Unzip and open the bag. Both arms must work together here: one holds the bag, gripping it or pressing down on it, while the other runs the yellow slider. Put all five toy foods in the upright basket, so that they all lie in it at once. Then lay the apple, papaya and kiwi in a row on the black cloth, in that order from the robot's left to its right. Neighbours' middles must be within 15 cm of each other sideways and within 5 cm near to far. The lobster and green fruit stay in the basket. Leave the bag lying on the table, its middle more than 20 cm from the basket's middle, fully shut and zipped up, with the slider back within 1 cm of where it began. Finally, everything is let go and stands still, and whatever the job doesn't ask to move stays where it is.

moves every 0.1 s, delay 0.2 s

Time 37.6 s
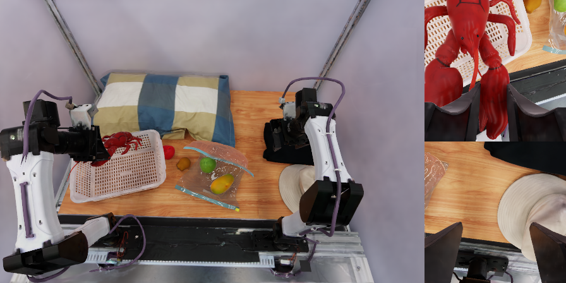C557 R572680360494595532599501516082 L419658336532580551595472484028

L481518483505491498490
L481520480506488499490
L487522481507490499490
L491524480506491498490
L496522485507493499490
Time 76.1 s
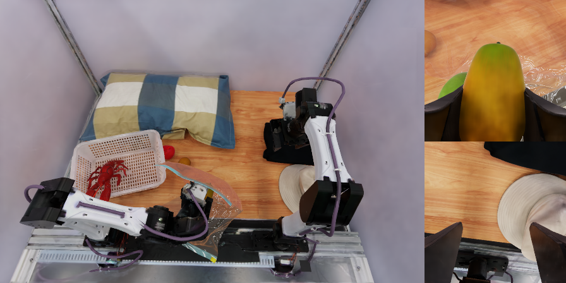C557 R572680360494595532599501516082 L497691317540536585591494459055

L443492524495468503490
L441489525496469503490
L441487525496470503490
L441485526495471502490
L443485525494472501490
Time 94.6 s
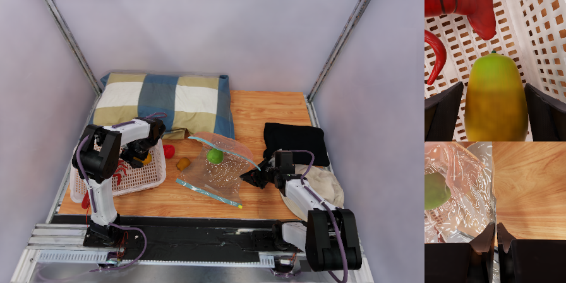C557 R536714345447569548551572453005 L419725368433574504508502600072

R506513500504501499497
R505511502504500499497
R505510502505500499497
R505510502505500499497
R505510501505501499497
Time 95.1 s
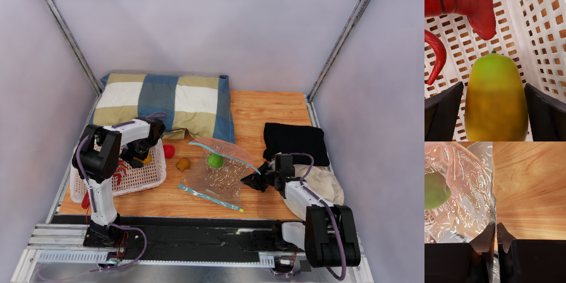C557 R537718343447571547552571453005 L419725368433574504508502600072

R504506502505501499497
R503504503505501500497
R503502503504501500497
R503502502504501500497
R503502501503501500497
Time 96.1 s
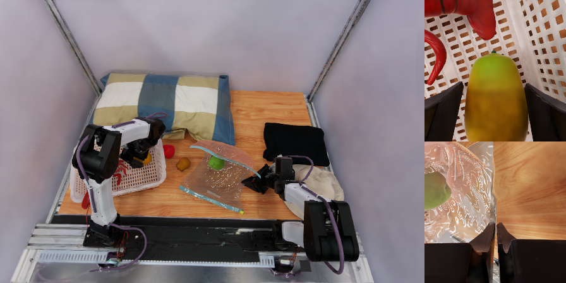C557 R538722342448570549553571454005 L419725368433574504508502600072

hold
hold
hold
R500502498
R500502498
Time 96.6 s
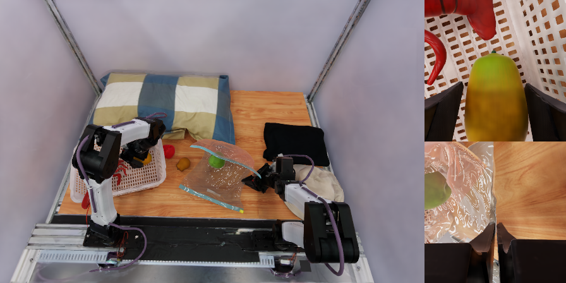C557 R538721344448568551553573456005 L419725368433574504508502600072

R500502499
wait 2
R500499500503499498497
R500497502507498496497
R499495503510497494497
R500492506513497493497
R499492507514497493497
R499492507513497493497
R499493507513497493497
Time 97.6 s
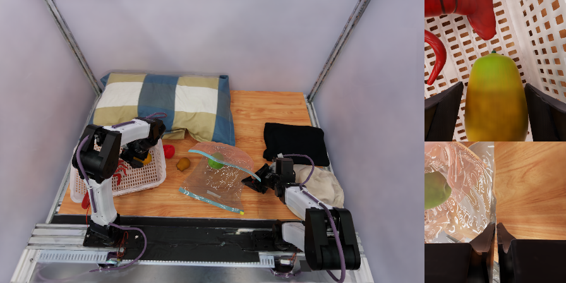C557 R538720343448566554556574462005 L419725368433574504508502600072

R499492507513497493497
R500494507511499494497
R500496507508500495497
R501497507505501496497
R501498506504501497497
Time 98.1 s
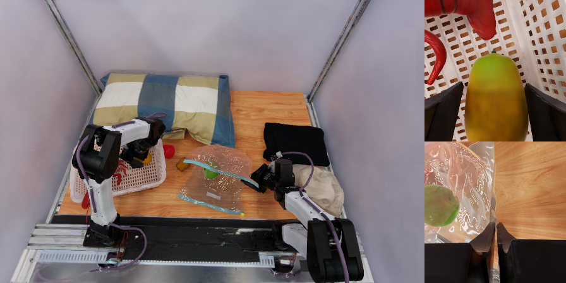C557 R537718343449563559561575474005 L419725368433574504508502600072

R502498506503501498497
R501498506503501498497
R501498505503501498497
R501498504
R500499503
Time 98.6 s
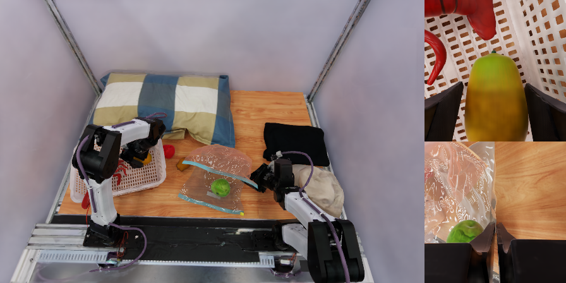C557 R537718344450562561562574475005 L419725368433574504508502600072

hold
hold
hold
hold
hold
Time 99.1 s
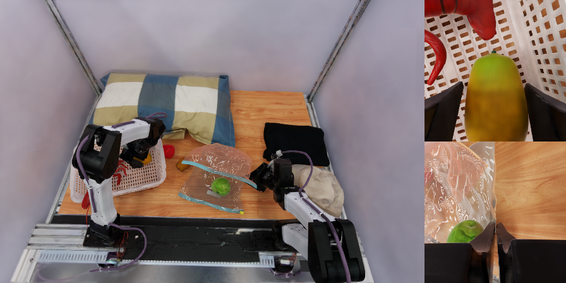C557 R537717345452562562563574476005 L419725368433574504508502600072

R500502497496500502497
R500505496493500503497
R501507495490501504497
R500507494488501504497
R501505495488502504497
R501504496488501505497
R502504496487502505497
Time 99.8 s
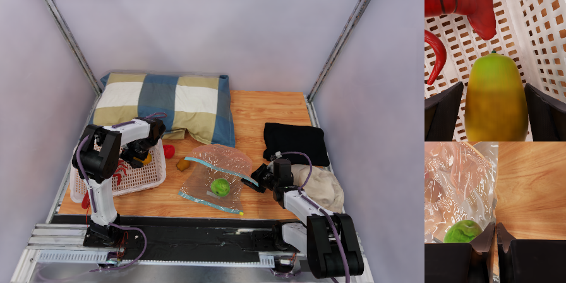C557 R537720344451565558562573472005 L419725368433574504508502600072

R502504497487502505497
R501503497487502505497
R501503496488502505497
R501501497490502504497
R500498497493501504497
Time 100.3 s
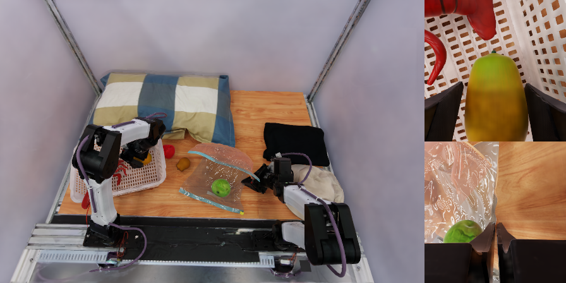C557 R538722343450569552560571462005 L419725368433574504508502600072

R499497498494501503497
R499496498495501503497
R499496499496501503497
R499496500496500503497
R499496501497500503497
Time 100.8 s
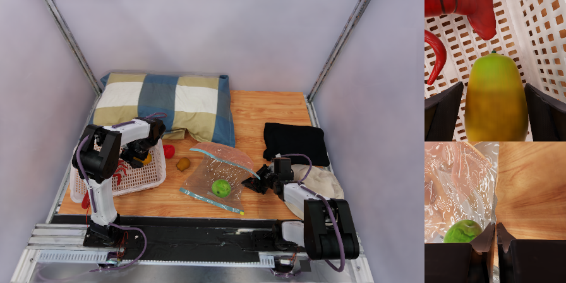C557 R538723342450571549559570459005 L419725368433574504508502600072

R499496501
R499498499
R499499498
hold
hold
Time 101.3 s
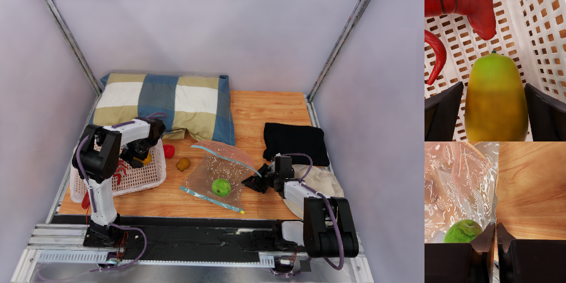C557 R538723342448572547557570457005 L419725368433574504508502600072

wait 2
L500487499499504498500
L500475498497508496500
L500462498497509495500
L501453499499507493500
L501448499501506494500
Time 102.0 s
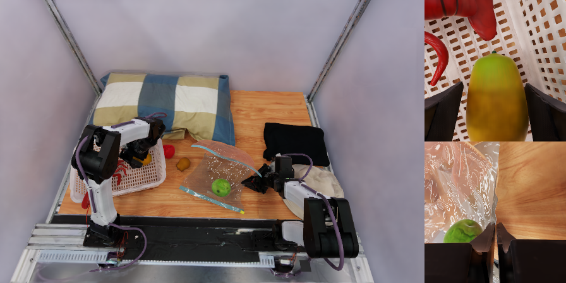C557 R538722342448571546557570456005 L419723368433574505511504599072

L502446499502506494500
L513441489503513496500
L523437478504520498500
L535441472505525499500
L541448470505527500500
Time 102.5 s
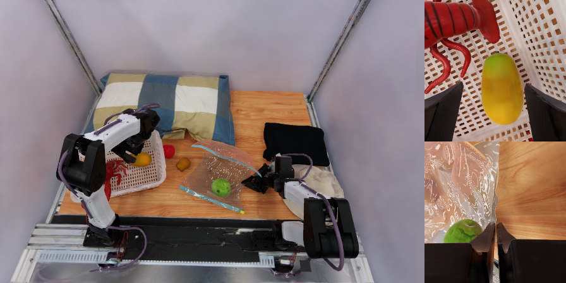C557 R538722342448571547557570456005 L419706365437577511520503598072

L536461471504525503500
L530471473504522505500
L521478479504517505500
L521479480506516505505
L522479479508516505505
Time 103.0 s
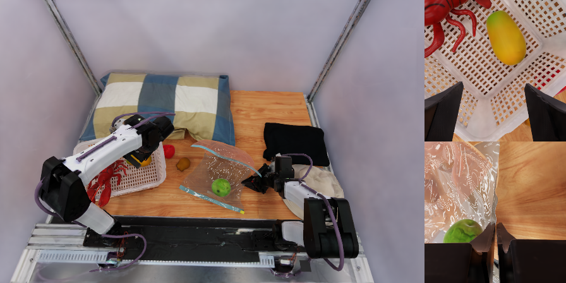C557 R538722342448571547557570456005 L435690354445576535551497586072

L520481482508514504500
L525483481509515504500
L526484482509514504500
L523485486509512503500
L529486486510514503500
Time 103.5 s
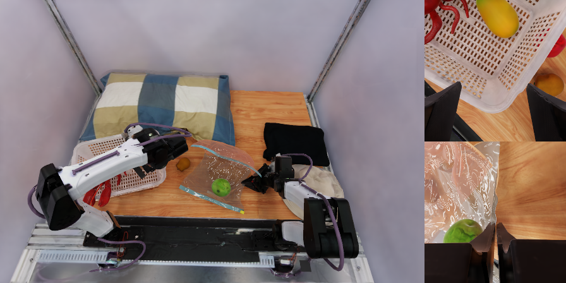C557 R538722342448571547557570456005 L446685345452572550570497571076

L532486489510515502500
L530487492510513502500
L538489494510516502500
L542489497510516501500
L538489500510515500500
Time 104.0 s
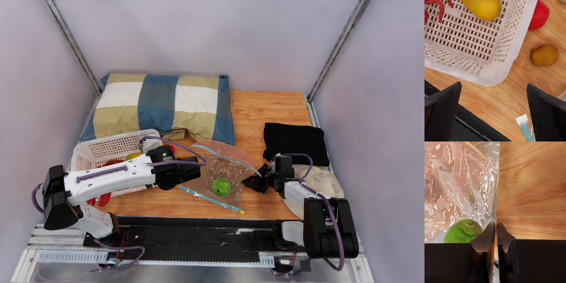C557 R538722342448571547557570457005 L457683336461566564584498554076

L544490501510517499505
L548491503510519499505
L546492504509517499500
L552493503509519499500
L554493503510520499500
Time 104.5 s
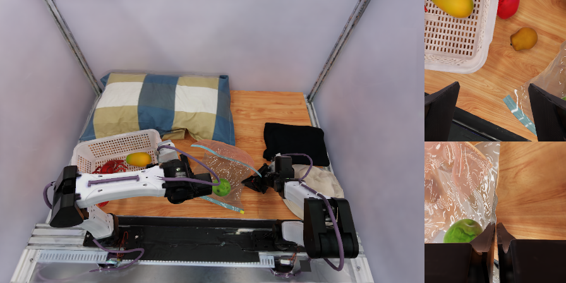C557 R538722342448571547557570457005 L469683333472559575594499535081

L550492504509518498500
L554493502510519498500
L556494502510519498500
L552494502510517498500
L555495499510518498500
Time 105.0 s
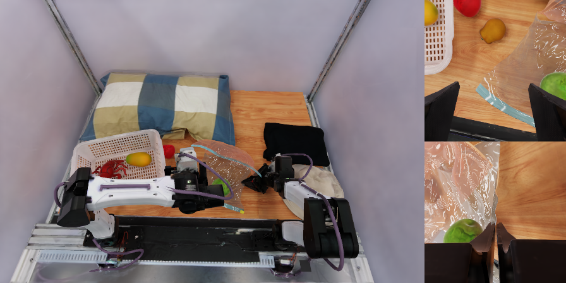C557 R538722342448571547557570457005 L482685332487554583599502514081

L556496497511519498500
L551496497510517498500
L550502493510518500505
L546507493510517501505
L542509493509515501500
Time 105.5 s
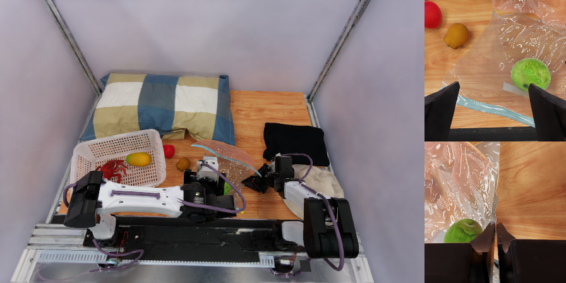C557 R538722342448571547557570457005 L498687329506548587600504491082

L537511496508512501500
L531509501507509500500
L525509504507506499500
L521507504506505499500
L520505504506504498500
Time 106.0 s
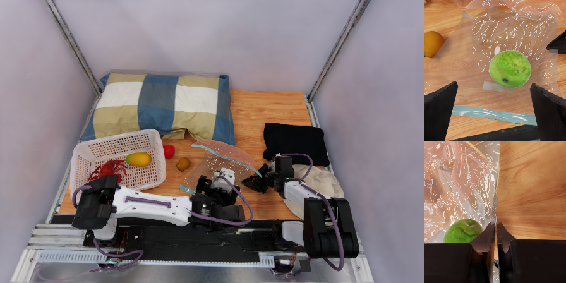C557 R538722342448571547557570457005 L508694326517544588596512475086

L518503503505503498500
L516502503505503497500
L515502503504503497500
L514502502504503497500
L515501502504502497500
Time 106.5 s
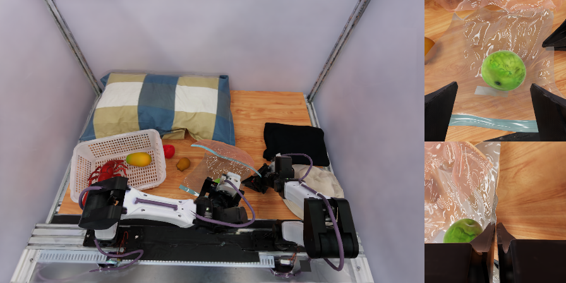C557 R538722342448571547557570457005 L512698327520542588594517470086

L513499502503501496500
L511498502503500496500
L510495502503500496500
L509495502503500495500
L509495502502500496500
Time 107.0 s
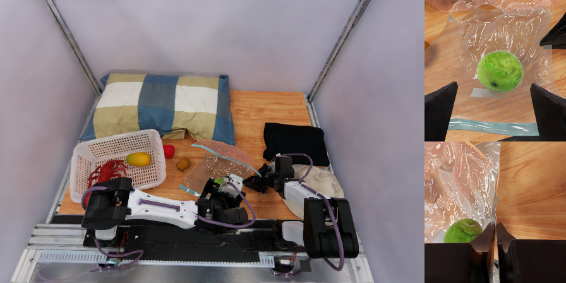C557 R538722342448571547557570457005 L513700327522542588593519468086

L509495501502500495500
L507495501502500496500
L506496501502500497500
L504497500
L502499500
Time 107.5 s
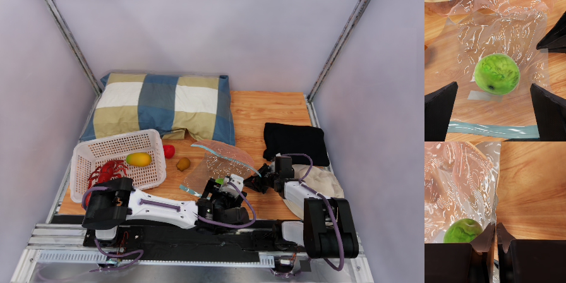C557 R538722342448571547557570457005 L515699327523540589593517468086

hold
hold
hold
hold
L505496508505499496500
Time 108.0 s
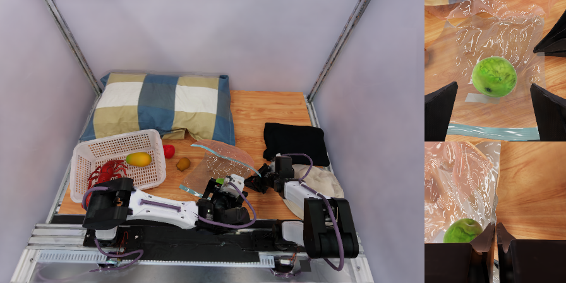C557 R538722342448571547557570457005 L515699327523538589594516469086

L511493516510498492500
L510502518507498493500
L507512517503498496500
L503519517496498500500
L499524516491498502500
L498527513487500504500
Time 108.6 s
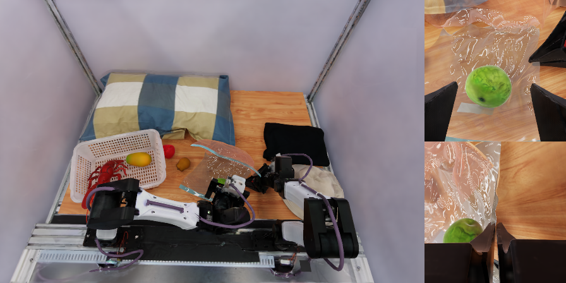C557 R538722342448571547557570457005 L518700330525532592594514470086

L500528510484501503500
L502526507482502502500
L504524505482502501500
L505517502485501499500
L504516502485501500500
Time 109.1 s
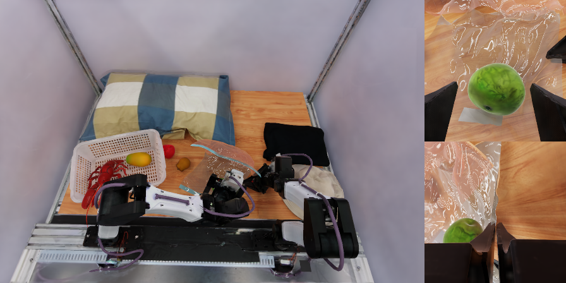C557 R538722342448571547557570456005 L516709336520542588594518470086

L503516501486501500500
L503516502486501501500
L502516502487501501500
L502515501488501500500
L502514500488501500500
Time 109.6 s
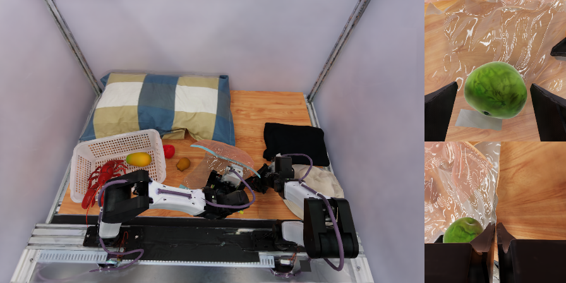C557 R538723342448572547557570456005 L516714338519552583594516469086

L502514500488501500500
L502513499489501500500
L502510498491501499500
L503507497492501499500
L504506496493501499500
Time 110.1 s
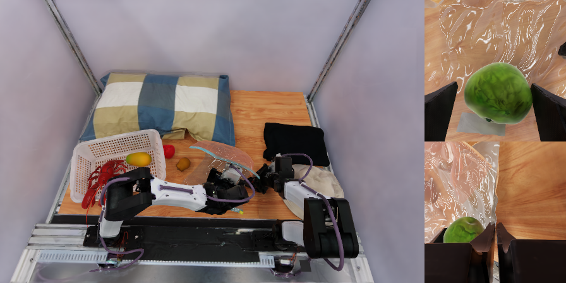C557 R538723342449572547557569457005 L515717339518558579593515468086

L504506496493501499500
L504506497494501499500
L504505497494501498500
L504505497496501498500
L503503496497501499500
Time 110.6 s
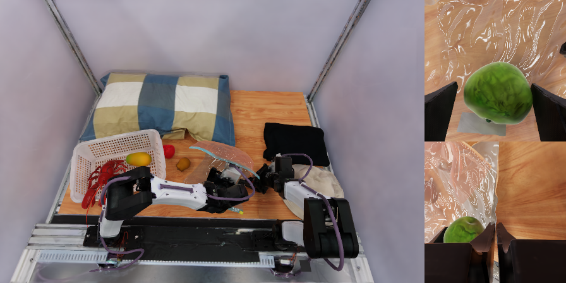C557 R538723342449572547557569457005 L515718339518561577593515467086

L503502497
L503501498
L502501499
L502501499
L502500499
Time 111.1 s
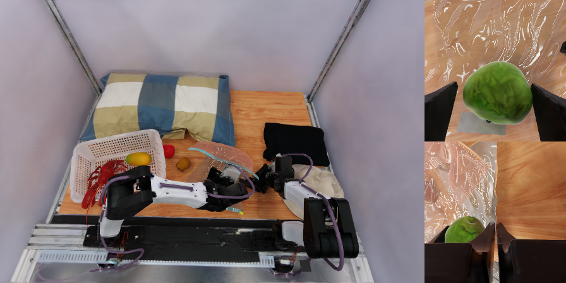C557 R538723342449572547557569456005 L515718339518563576593513467086

L502500499
L502500499
hold
hold
L502500499
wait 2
L503502500
L505503500
L505503500500500499460
L504503500500500499460
L501501500500500500460
L499498501501499500460
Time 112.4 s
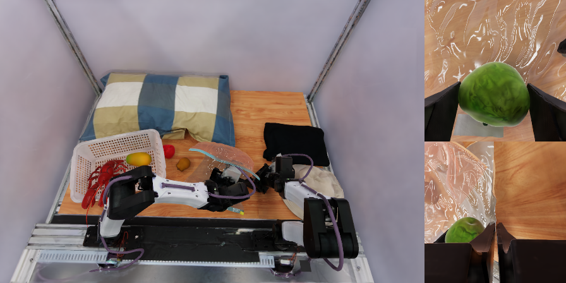C557 R539723342449572547556570456005 L516719339518563575593513466073

L499498501500499500460
L499498501501499500460
L499498501
L499498501
L499498501
L499498501
L499498501
L499498501
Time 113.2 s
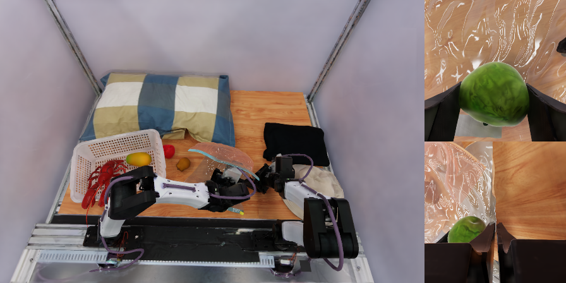C557 R539722342448572547556570456005 L516720339518564575593513466069

L499498501
L499498501
L499498501
L499498501
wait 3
L501493500506499497490
L503487500511498495490
L504483498514498493490
L505482496516498491490
R502501501 L506479495515499490490
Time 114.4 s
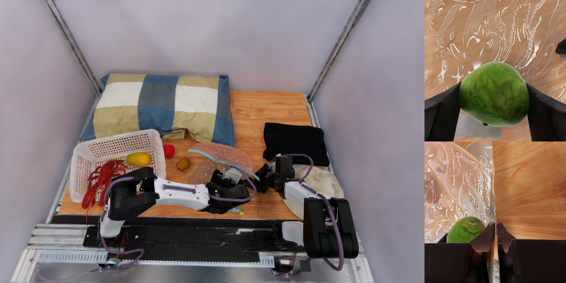C557 R538722342448571547556570456005 L516719338517559578594514468069

R502501502 L507475494515500489490
R502501502 L506472493515500489490
R502500502 L505470492515500489490
R502501502 L503467490515500490490
R502501502 L502465490515500490490
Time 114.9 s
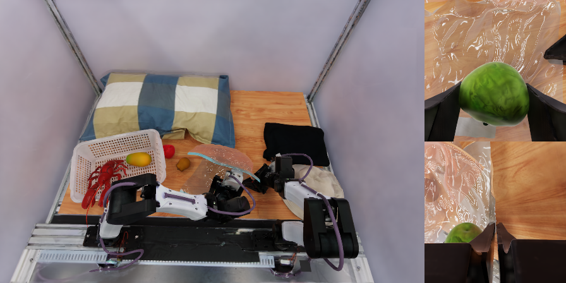C557 R538722342447571547557570457005 L518715336520543588595512472069

R503501502 L499463488514501492490
R503501502 L495461489514500493490
R503501502 L494467494511499494490
R503502502 L493472500508498495490
R503502501 L490479506506497498490
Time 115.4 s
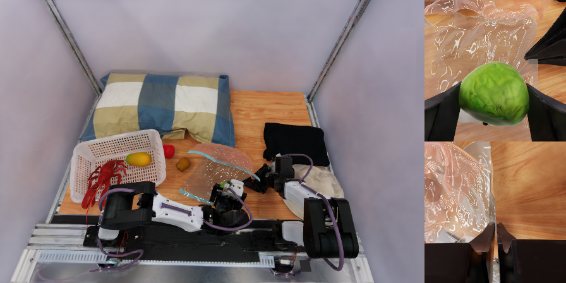C557 R538722342447571546555571456005 L521708330526528592595507471069

R503502501 L489484507504497500490
R502501501 L488486507503497500490
R502501501 L488487507503497500490
L490488506503497500490
L493492505
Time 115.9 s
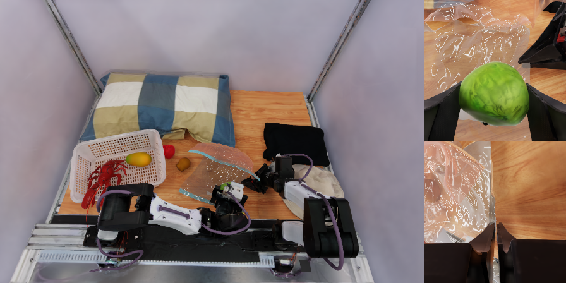C557 R538722342447571547555571456005 L521705329527523593595505471069

L496498504
L497502503
L498503502
L500503501
L500502500
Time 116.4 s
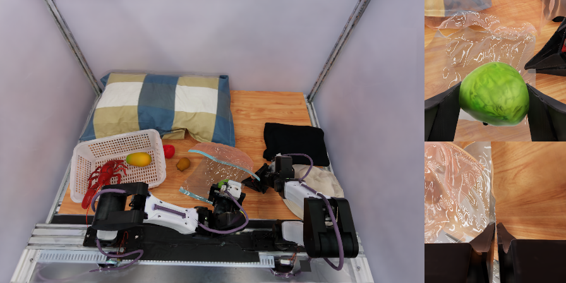C557 R538722343448571547556570456005 L519701330525521594596506473069

L501502499
L500502499
L501502499
L501502499
L500502499
L501502499
L500502499
L501502499
L499495494501501500490
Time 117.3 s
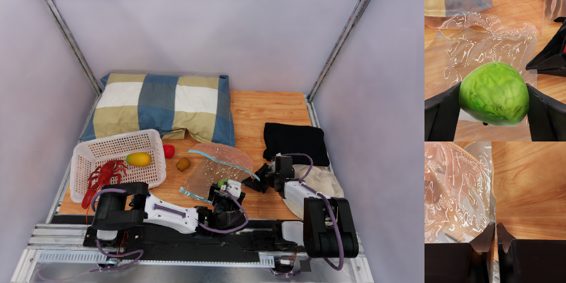C557 R538722343448571547556570457005 L519701330525521595596506473069

L498489489502502499490
L496483484503502499490
L494477481503502498490
L494472480503502498490
L492472481503502498490
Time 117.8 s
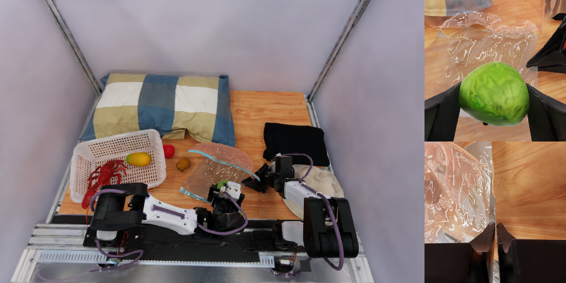C557 R538722343448571547556570456005 L518701328526520594596506472069

L490474482502502499490
L490477481501503500490
L479478488493504502490
L467479495486504503490
L470484499485503503490
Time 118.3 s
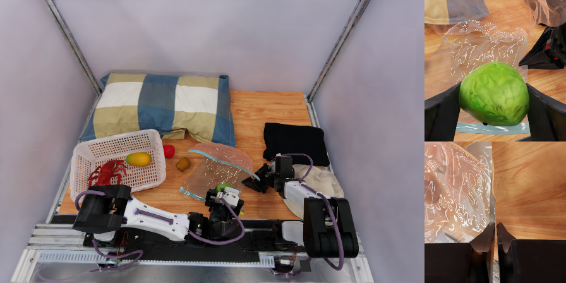C557 R538722342448571547556570456005 L516691322531518593595505468069

L466490506487498502490
L465499510490493503490
L461502514491490504490
L469499511493491502490
L467493511493490501490
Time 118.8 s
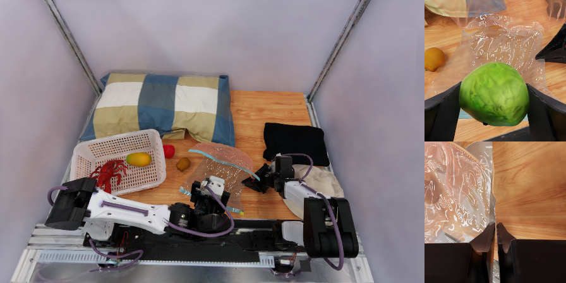C557 R538722342448571547556570456005 L504686323527530591595505470069

L465492510494488500490
L459492512493486501490
L464493510494488501490
L461492509494488502490
L459492508494487503490
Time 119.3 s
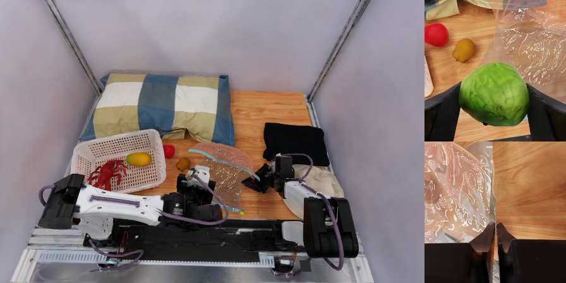C557 R538722342448571547556570456005 L490685329512536593598508484069

L455491509493485503490
L464492507494488502490
L463492508494487503490
L461493509494487503490
L460492511494486503490
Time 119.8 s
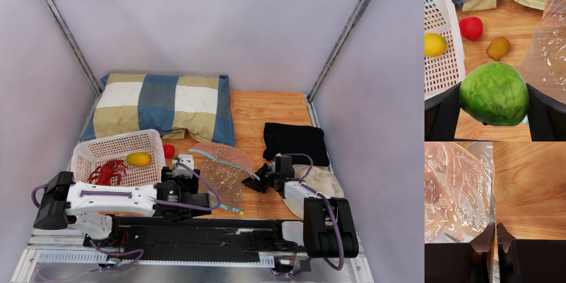C557 R538722342448571547556570456005 L475683333495541591599512500069

L457493514493485504490
L457493516493486504490
L460495516493486504490
L461497518493487504490
L462499519493488506490
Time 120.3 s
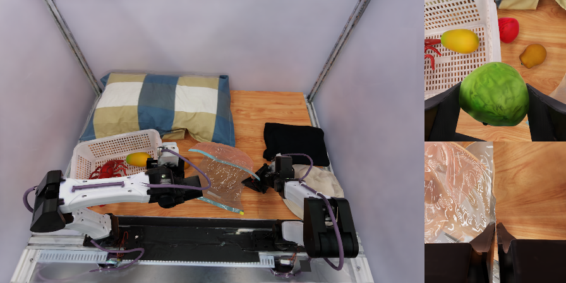C557 R538722342448571547556570456005 L460682340476545586597516519069

L462501520493489507490
L462504522493490506490
L463506522493491506490
L463509523493491505490
L476507516494495504490
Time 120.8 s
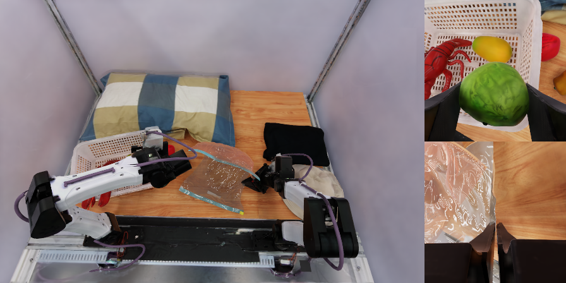C557 R538722342448571547556570456005 L444681349457548577590523537069

L477508515494496503490
L475509516495495503490
L466510519495493503490
L473508515496494502490
L475508514496496502490
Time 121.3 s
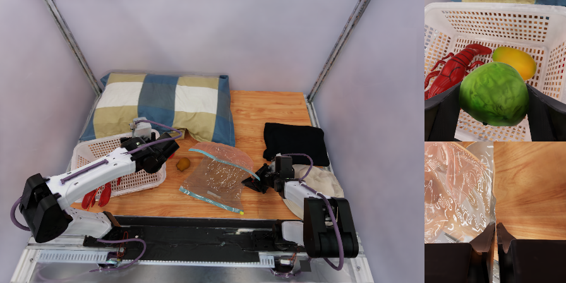C557 R538722342448571547556570456005 L430683356445549567583529547069

L474507514496497501490
L466510516496495501490
L472508513497496501490
L474507512497497500490
L473506512497498500490
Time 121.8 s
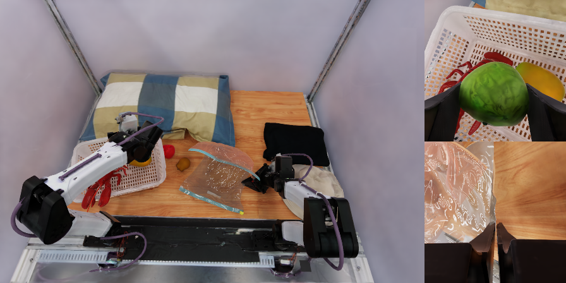C557 R538722342448571547556570456005 L416686360435550557575535556069

L464508511497496499490
L471506509498498499490
L473506509499500499490
L472506510499501498490
L464508510499499498490
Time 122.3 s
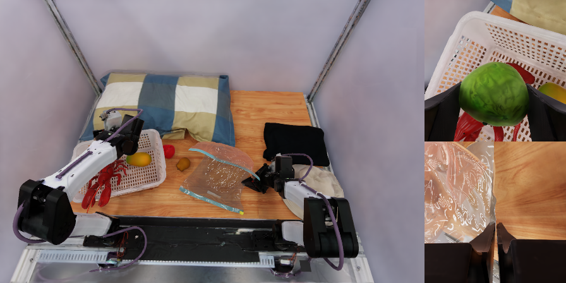C557 R538722342448571547556570456005 L402688362429551549569538561069

L471506509
L475511512502501497490
L476516515503503496490
L469521517504502494490
L474516516505502495490
